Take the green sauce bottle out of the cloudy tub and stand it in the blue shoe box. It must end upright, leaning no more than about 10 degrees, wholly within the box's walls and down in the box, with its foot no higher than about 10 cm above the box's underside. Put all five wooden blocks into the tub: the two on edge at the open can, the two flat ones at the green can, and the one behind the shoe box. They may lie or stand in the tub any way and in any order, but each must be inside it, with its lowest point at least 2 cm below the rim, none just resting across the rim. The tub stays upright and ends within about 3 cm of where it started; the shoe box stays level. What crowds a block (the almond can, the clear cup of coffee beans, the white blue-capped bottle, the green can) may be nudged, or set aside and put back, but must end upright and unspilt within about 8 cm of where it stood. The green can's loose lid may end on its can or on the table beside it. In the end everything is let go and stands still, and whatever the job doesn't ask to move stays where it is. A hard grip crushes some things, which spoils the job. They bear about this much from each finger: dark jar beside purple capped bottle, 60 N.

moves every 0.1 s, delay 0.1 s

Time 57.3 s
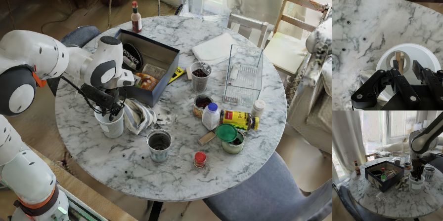C555 R445784444487597479416500554032e403649377

R571473519504482501500
R586488520504478500500
R592500520503476501500
R595507523503475501500
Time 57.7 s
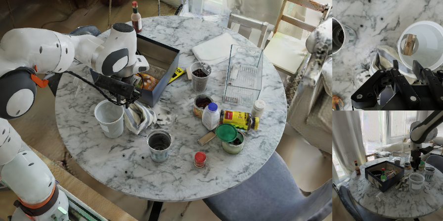C555 R467773451492599486407498537032e407650378

R596511527503474500500
R598511530504474499500
R599511531505474499500
R599510531505474499500
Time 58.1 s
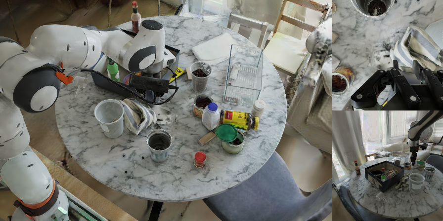C555 R493774458496600491401497513032e420655387

R600510530505474499500
R597514530505475499500
R594519531505475500500
R571535526504481501500
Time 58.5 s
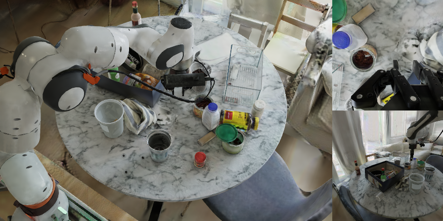C555 R520774464501600497401501488032e433664394

R551549521502486502500
R527554515500491502500
R514551513500494502500
R507542511500496501500
